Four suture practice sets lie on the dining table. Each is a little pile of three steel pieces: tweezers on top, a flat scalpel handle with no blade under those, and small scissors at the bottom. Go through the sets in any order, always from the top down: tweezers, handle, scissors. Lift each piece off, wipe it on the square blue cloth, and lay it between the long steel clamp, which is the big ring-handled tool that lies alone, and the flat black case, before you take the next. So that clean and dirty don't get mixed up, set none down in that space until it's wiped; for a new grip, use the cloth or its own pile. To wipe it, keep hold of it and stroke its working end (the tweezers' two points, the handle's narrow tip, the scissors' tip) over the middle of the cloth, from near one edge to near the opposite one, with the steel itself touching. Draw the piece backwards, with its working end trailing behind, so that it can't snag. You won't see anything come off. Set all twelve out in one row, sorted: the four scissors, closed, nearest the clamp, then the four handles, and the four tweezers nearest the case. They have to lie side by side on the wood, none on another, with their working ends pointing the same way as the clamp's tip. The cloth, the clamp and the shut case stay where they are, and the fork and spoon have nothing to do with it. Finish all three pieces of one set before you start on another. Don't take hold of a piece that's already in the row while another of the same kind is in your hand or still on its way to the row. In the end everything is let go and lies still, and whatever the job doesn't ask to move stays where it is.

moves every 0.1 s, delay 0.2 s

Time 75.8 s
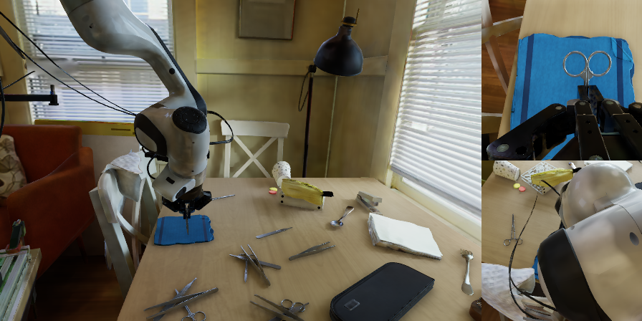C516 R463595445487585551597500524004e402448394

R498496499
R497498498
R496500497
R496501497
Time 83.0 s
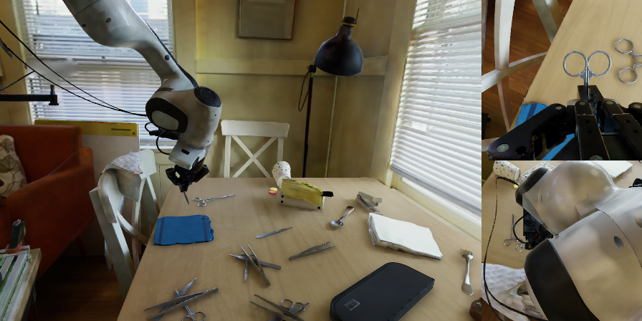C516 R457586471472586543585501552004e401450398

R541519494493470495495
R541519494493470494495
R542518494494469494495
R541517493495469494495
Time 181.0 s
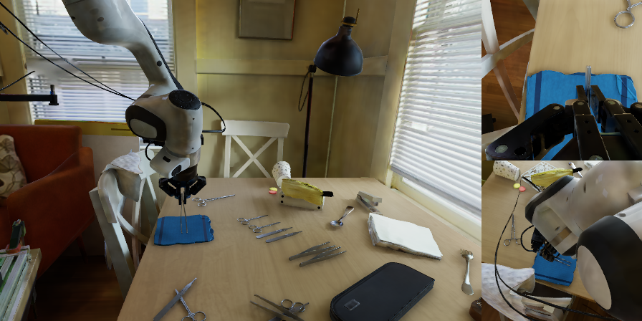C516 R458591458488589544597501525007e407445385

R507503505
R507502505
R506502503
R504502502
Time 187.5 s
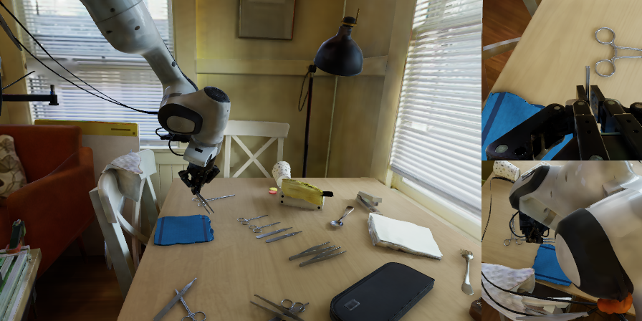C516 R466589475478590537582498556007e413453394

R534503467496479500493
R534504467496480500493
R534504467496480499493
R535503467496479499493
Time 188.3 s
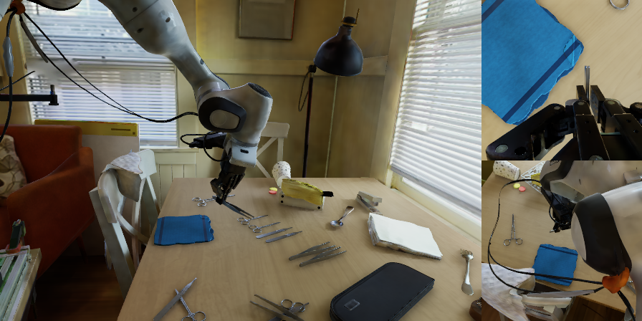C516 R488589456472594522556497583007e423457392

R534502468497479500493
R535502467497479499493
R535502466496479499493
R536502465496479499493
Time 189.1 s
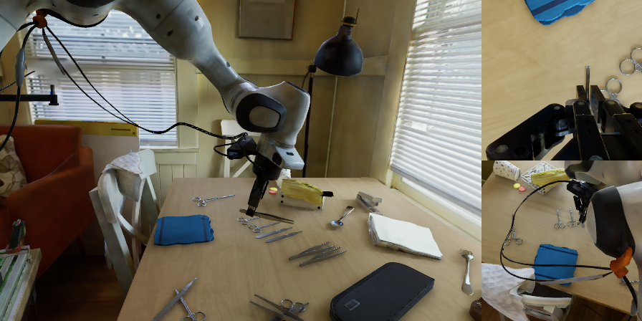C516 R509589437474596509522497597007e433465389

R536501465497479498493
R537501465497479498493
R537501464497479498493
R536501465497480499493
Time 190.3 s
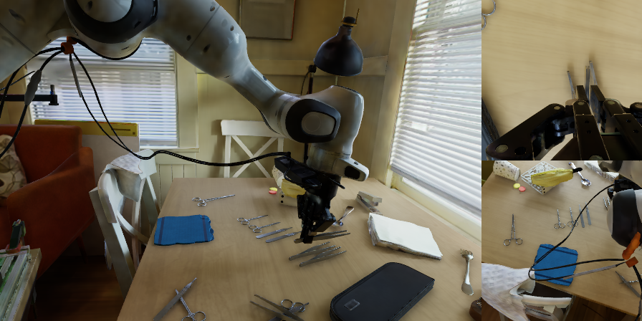C516 R542593409484599497467498594007e447479382

R522520486499485498493
R517516492499488498493
R512515496499492499493
R508513499499495499493
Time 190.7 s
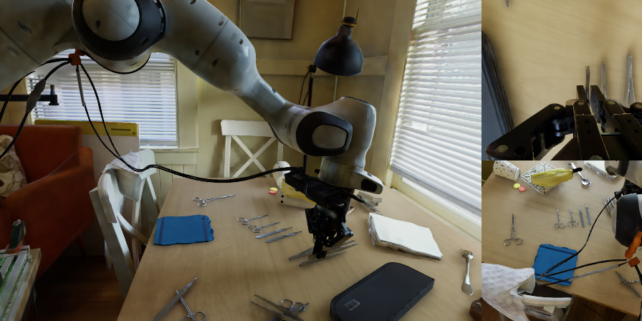C516 R548598403486599495454498589007e450484380

R506512500498496499493
R505512500498497499493
R505509499498497499493
R504509499499497500493
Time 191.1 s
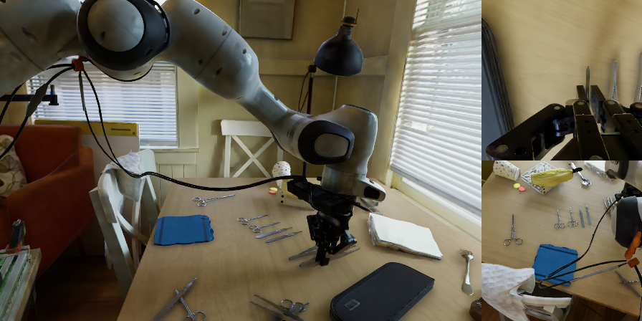C516 R549602402487599495451498587007e451487380

R504509499499497500493
R504508499499497500493
R504507499
R504506499
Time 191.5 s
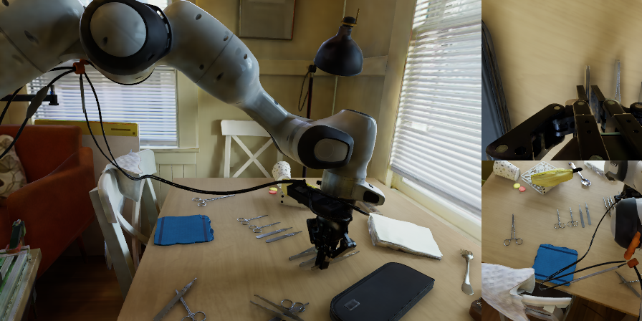C516 R549604402487599494451498587007e452489380

R504504499
R504503499
R504502499
R504502499
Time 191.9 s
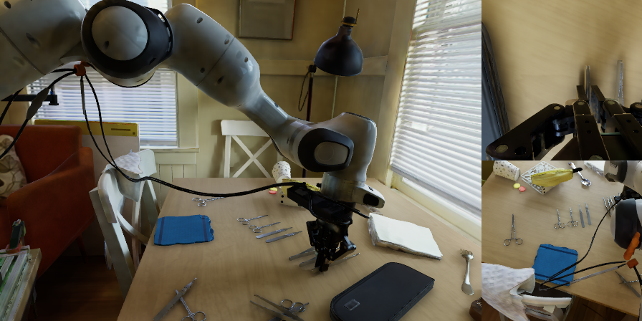C516 R549606402487599494451498587007e452490380

R503502499
R502502499
hold
hold
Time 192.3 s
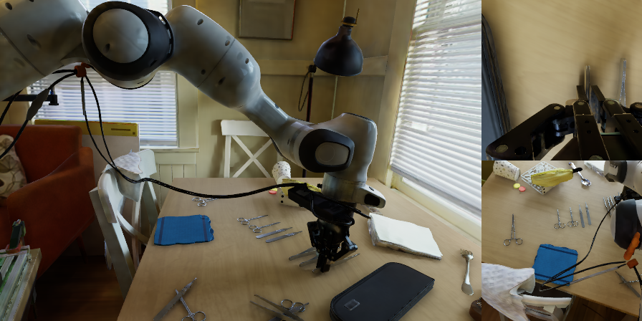C516 R550606402487599494449499586007e453491380

hold
hold
R499499500500500500517
R499499500500500500517
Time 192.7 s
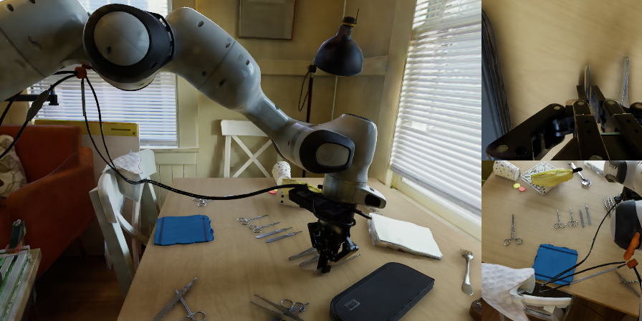C516 R551606402487599493449499586007e453491380

R499499500500500500517
R499499500500500500508
hold
hold
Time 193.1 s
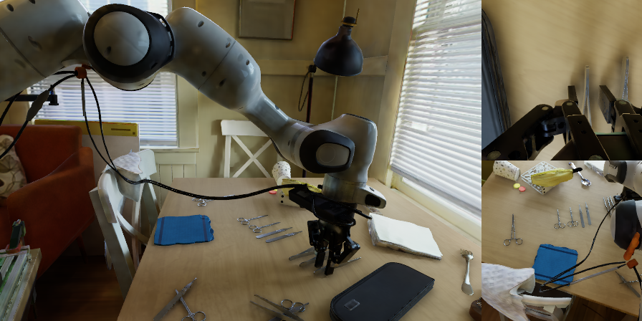C516 R551606402488599493449499586024e453491380

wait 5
R498492500
R498485500
R498474500
R497466500
R485461495500498501506
R472459490500495501506
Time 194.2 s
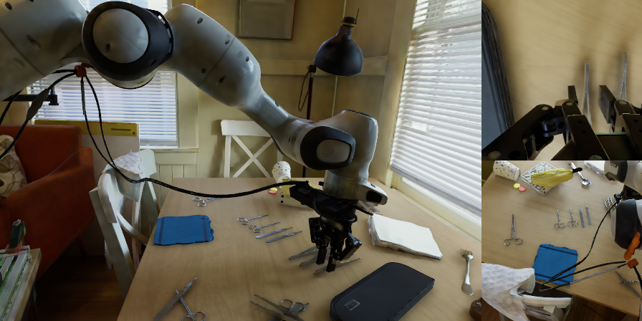C516 R552603402489599494448500586024e452490380

R457470484500493501500
R446480480500492500500
R444490480500492499500
R440495479500492499500
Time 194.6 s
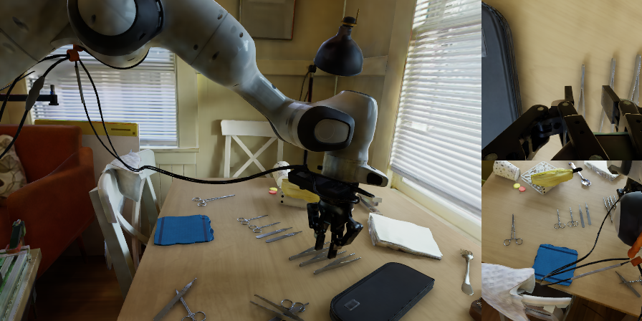C516 R549594400490599494444500583030e449480379

R439496478501492499500
R438495477501492499500
R449494481501494499500
R449492481501494498500
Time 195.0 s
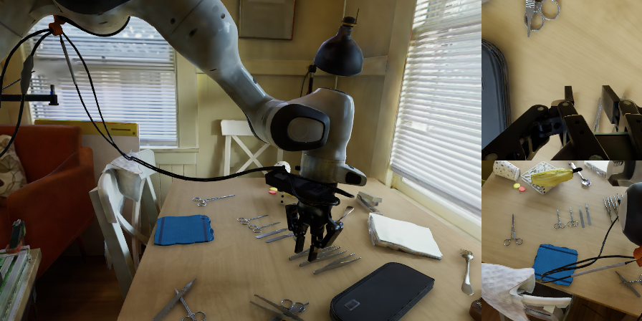C516 R536594395491599493437500578030e442468377

R449492481502494498500
R446493479502493497500
R454493482502495498500
R453492481502495498500
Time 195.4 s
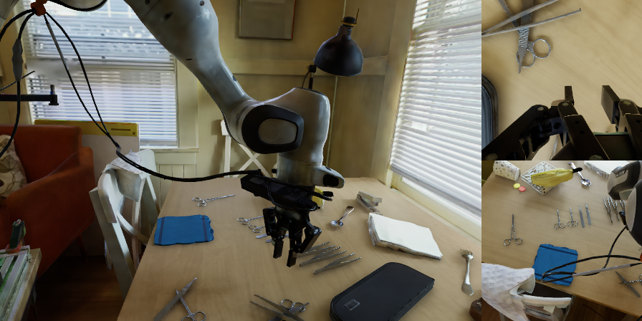C516 R524594390492599493432499573030e435459374

R453492481502494498500
R450492478502493497500
R457493481502495497500
R456492479502495497500
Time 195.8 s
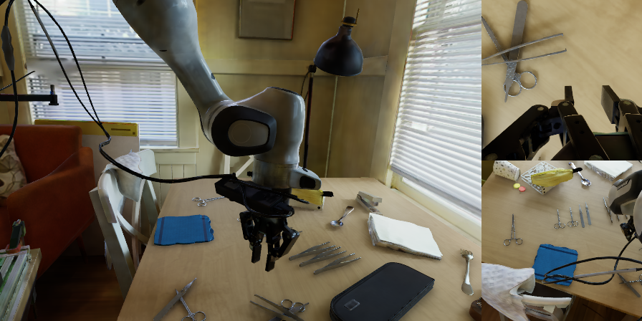C516 R512594386493600494427499568030e429452371

R455492478502495498500
R451492475502494498500
R460492478502496498500
R458491478502495497500
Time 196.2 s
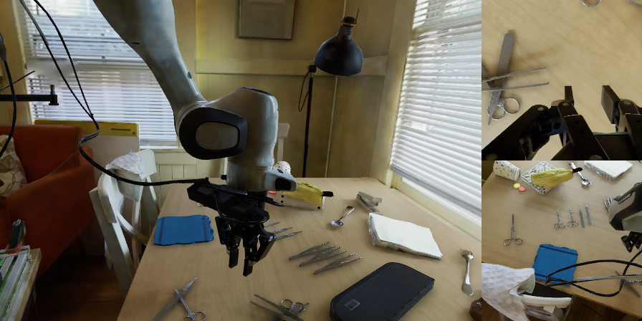C516 R500594382495600495422499563030e422446368

R457491478502495497500
R453491476502494497500
R460491479502496497500
R459491478503495497500
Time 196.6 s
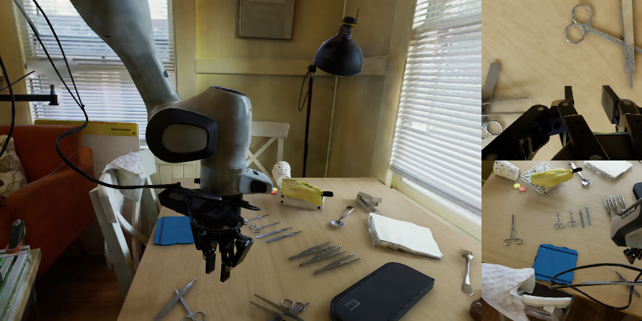C516 R489594377496600496418499558030e416442364

R458491478503494497500
R458491478503494497500
R458498478503494497500
R461505480503494497500
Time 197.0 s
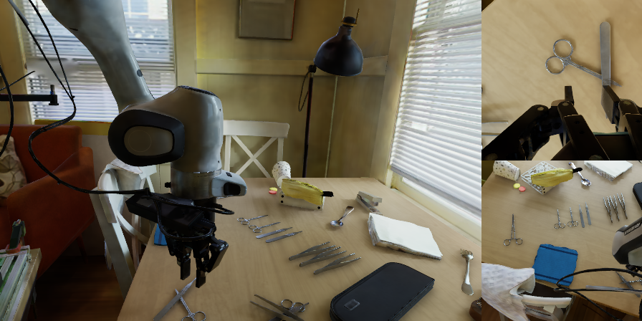C516 R478594372497600497414499552030e409439360

R472505484503496497500
R483512488502498498500
R493515492
R499518494502502498500
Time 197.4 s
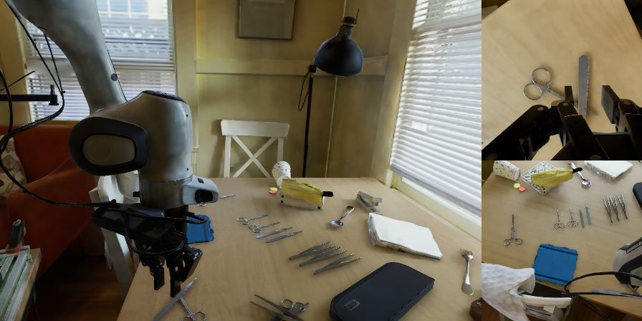C516 R468596368498600498411499545030e406437358

R501518495501503499500
R501519495
R502517495
R504515495
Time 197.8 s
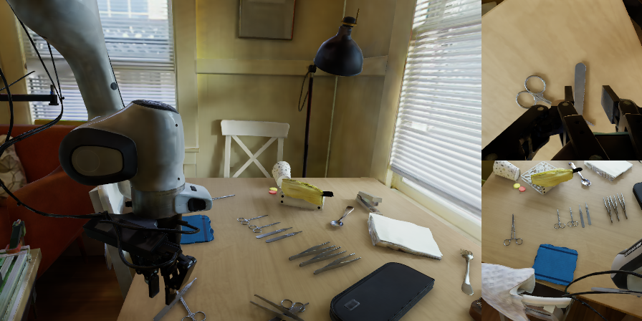C516 R466600367499600500410499543030e409438359

R505513495500503499500
R506512495500503499500
R506510495501503499500
R506509495501503499500
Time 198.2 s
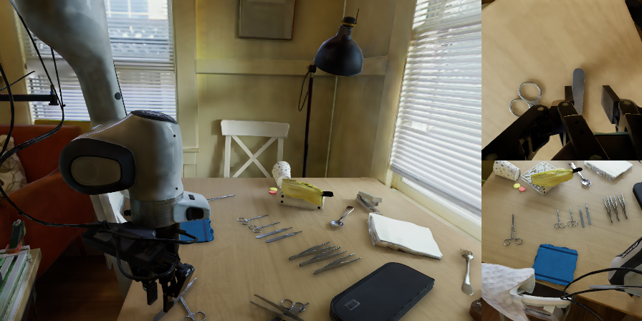C516 R465604367499600499410499543030e413440361

R506508495501503499500
R506507495500503499500
R506506495500503499500
R506505495500503499500
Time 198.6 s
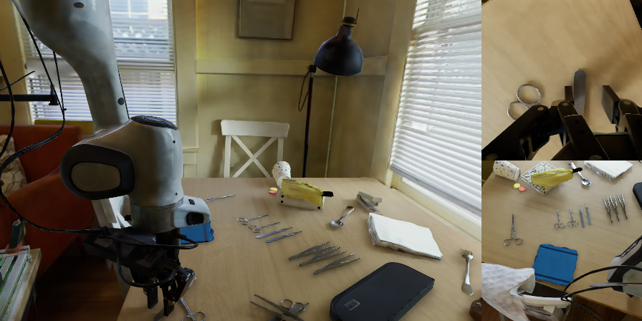C516 R465606367499600500410499543030e415441361

R506504496500503499500
R505503496500503499500
R505503496500503499500
R505503496500503499500
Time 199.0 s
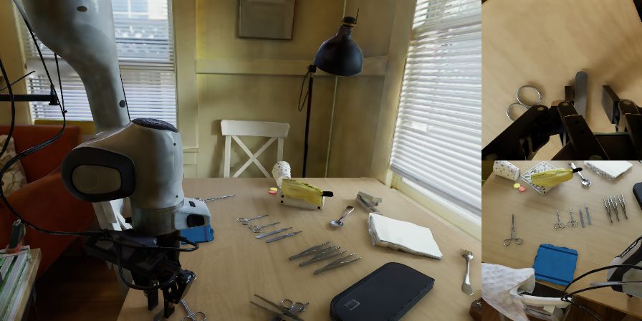C516 R465607367499600500410499543030e416442361

R504502496
R503502497
R501502497
R500502498
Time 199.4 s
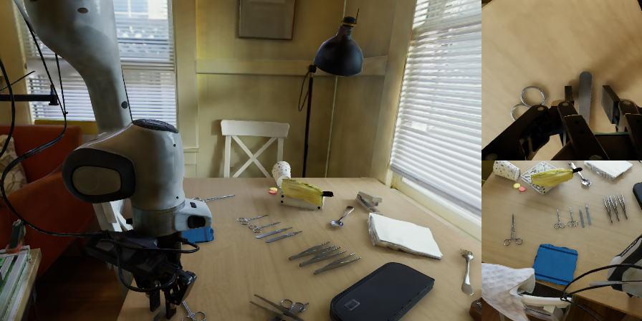C516 R466607367500600500411500545030e417442361

R500502498
R499502498
R499502498500500500469
R499502498500500500469
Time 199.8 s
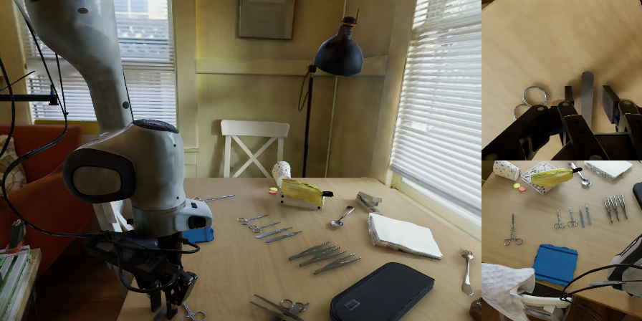C516 R467607367500600500411500545030e417442361

R499501498500500500472
R498500498500500501483
R497497498500500501487e495497499
R497497498500500501488
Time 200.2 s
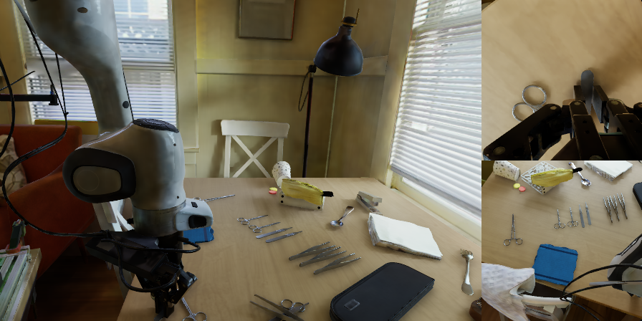C516 R467607367500600500411500545012e417442361

R497497498500500501488
R497497498
R497497499
R497497499
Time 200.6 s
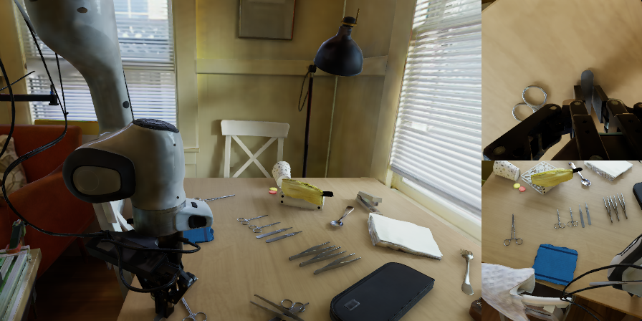C516 R467607367500600500411500545012e417442361

R497497499
R496489501
R497481503
R498469504
R499459504
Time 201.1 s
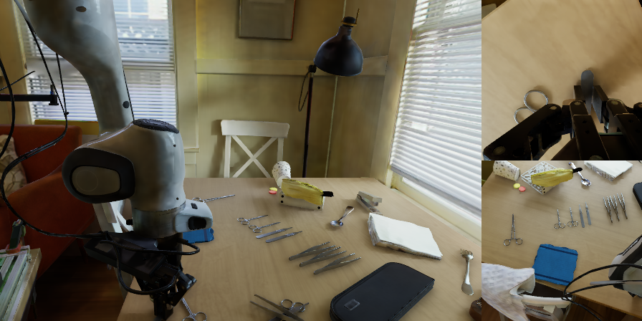C516 R467606365499600500411499546012e416442361

R499464504500524499490
R497472504500547498490
R494483504500566498490
R493491504500575499490
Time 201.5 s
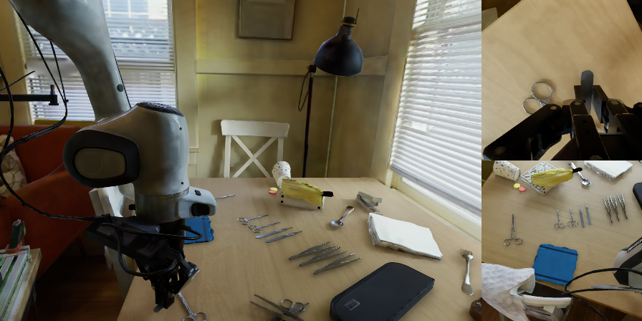C516 R468599365499600500415499553012e409438359

R493482512499562501490
R495470519499546502490
R496466532499535504490
R498467541499531504490
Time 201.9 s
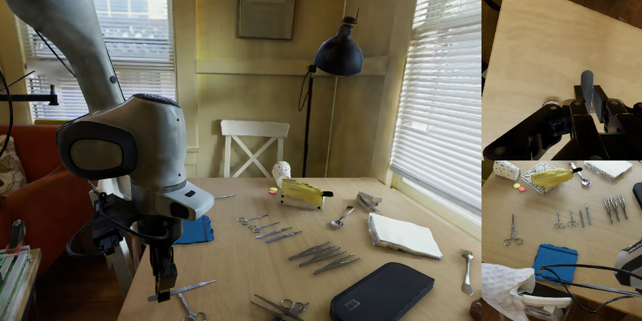C516 R466596366498600500463499593012e404437358

R498476547499529505490
R498485551498528505490
R498493542499522504490
R499497543499522505490
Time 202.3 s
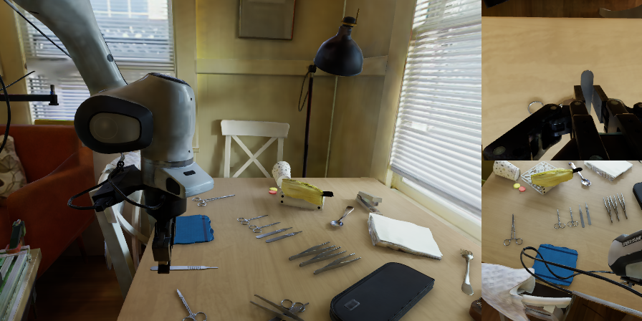C516 R465589377493600501493499600012e398435356

R499500544499524506490
R500502537499520505490
R501503541499521505490
R500504544499523506490
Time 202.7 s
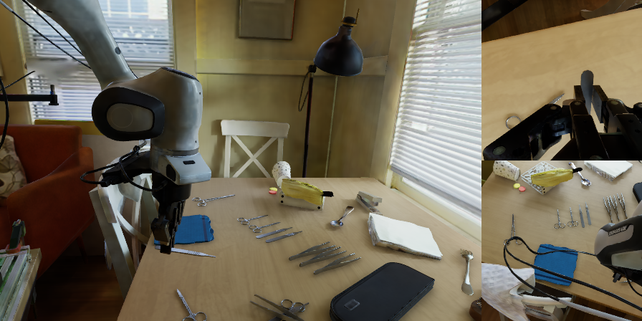C516 R464587389489599504514498599012e398435359

R501504538499520505490
R501504541499521506490
R500504544500523506490
R500504538500520505490
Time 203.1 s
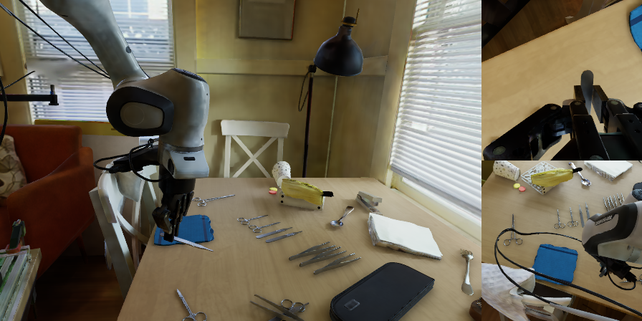C516 R463586401485599507532498595012e400436363

R500504542500521505490
R499504545501523506490
R500504539500520506490
R500504542501521506490
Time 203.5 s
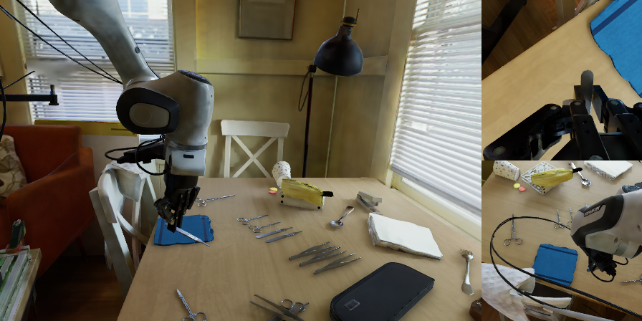C516 R462586412483598512549498587012e402437366

R500505545501523506490
R500505539501520505490
R499505542501521505490
R500505545502523505490
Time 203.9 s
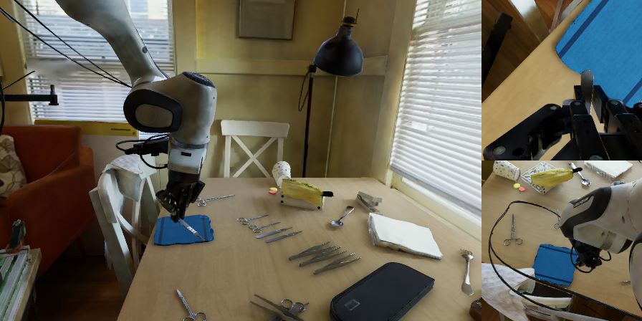C516 R462586423481596519565498576012e404438370

R501505539501520504490
R502506542502521503490
R503507544502524502490
R503508538502521502490
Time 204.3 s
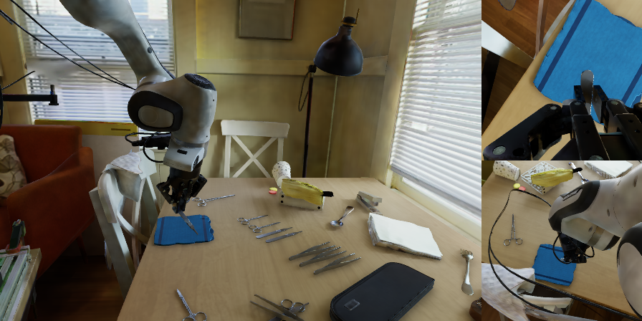C516 R460586435480595525578500563012e405440374

R503508539502522502490
R503508538502523502490
R504507533502521501490
R504508530502521501490
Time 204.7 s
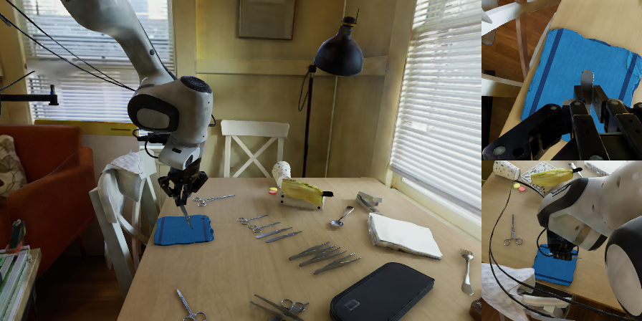C516 R459586446483593533588500548012e406441377

R504509526501520501490
R504508520501517501490
R504512513500512500490
R505515508499508500490
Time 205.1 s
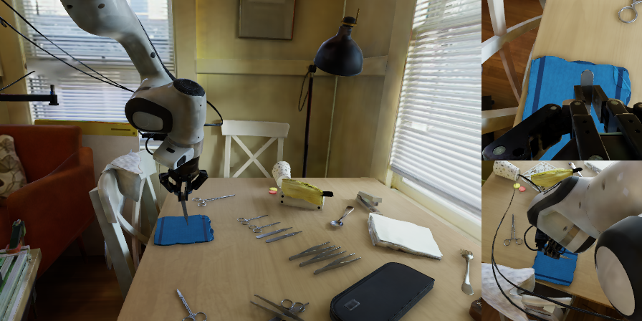C516 R459586454487591539595500532012e406442380

R505517504498506500490
R505518503498504500490
R505516503499504499490
R505515503499504499490
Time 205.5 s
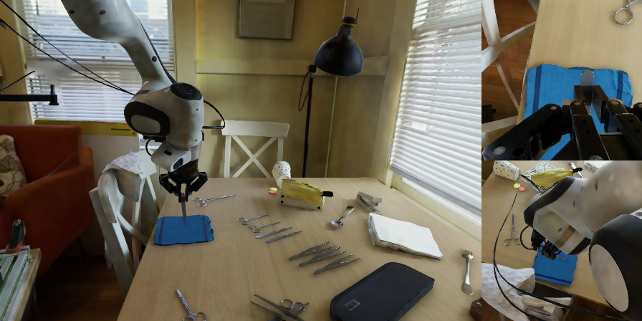C516 R459588456488591540596501527012e407443382

R505515503499503499490
R505513502
R506510502
R506508502
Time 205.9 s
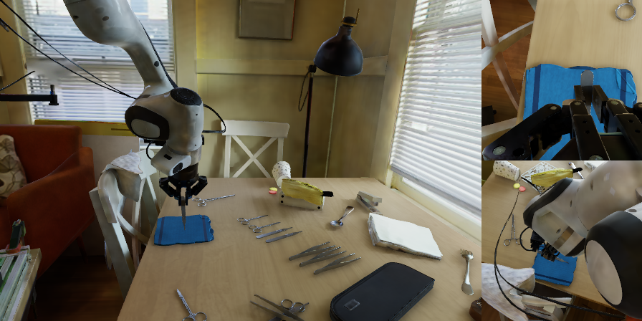C516 R459591456489591540597501525012e409445384

R505507502
R505506501
R505506501
R504506501
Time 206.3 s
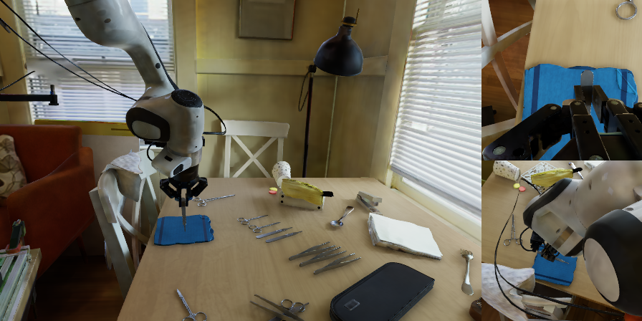C516 R459592457489591539597501525012e410445384

R503504501
R502502500
hold
hold
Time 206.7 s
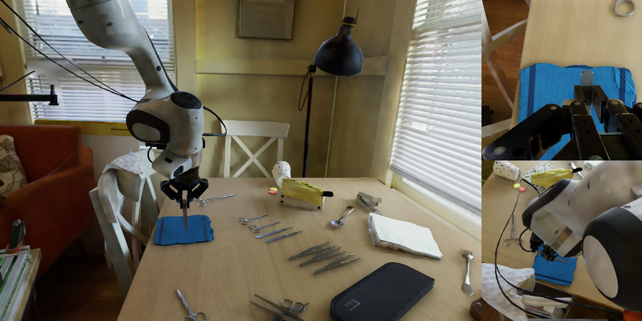C516 R460593457490592539597500524012e411446385

hold
hold
hold
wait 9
R499501501
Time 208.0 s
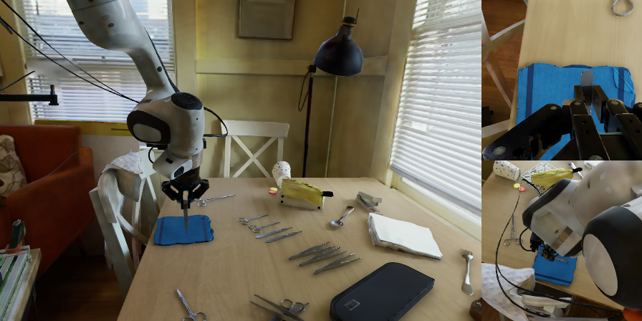C516 R460594457490592539597500523012e411446385

R499502501
R499503502501500500490
R499505503
R500506502502499500490
R501507501
R502508500
R503510499502498499490
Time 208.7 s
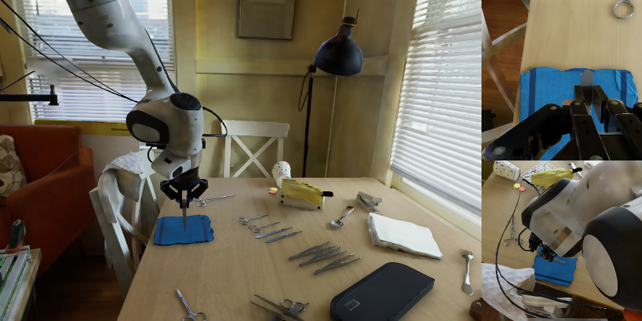C516 R459594458490591540598501522012e411446385

R503511499
R503512499
R503513499501498499490
R503512500
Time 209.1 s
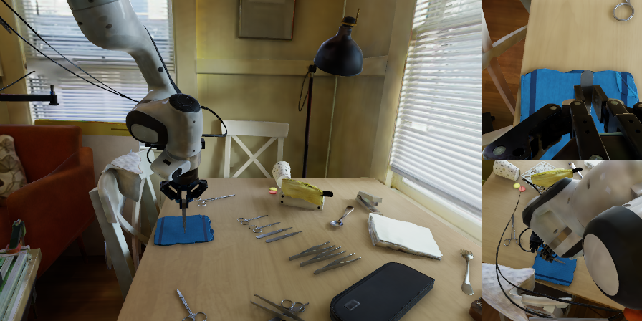C516 R459594458490590542598501522012e411447385

R504512500502498500490
R505512500
R505512501
R505512502
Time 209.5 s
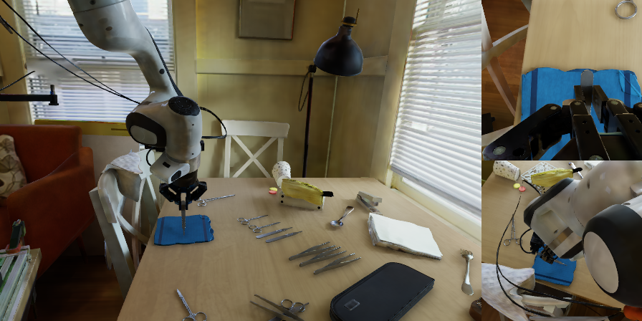C516 R459595457490590542598501522012e412447385

R500500500500500500490
hold
hold
hold
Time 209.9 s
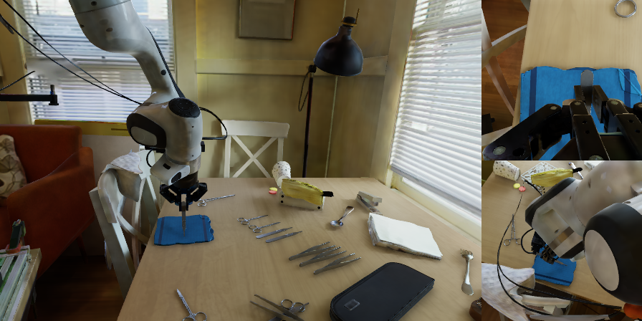C516 R459595457490590543598501522012e413447385

R499502501
R498504501
R497505502
R496506502
R497507503
R498508503
R499509502500499500490
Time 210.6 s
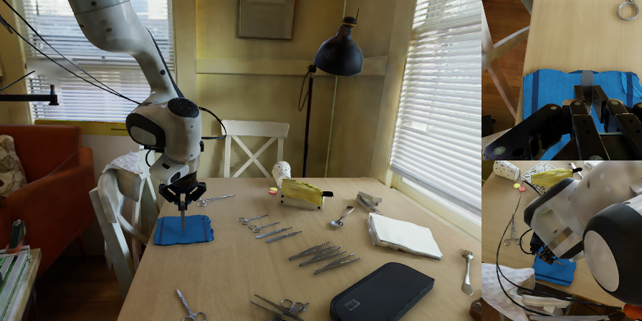C516 R458595458489590543598501522012e413447385

R500510501
R501510500
R501511500
R501512500
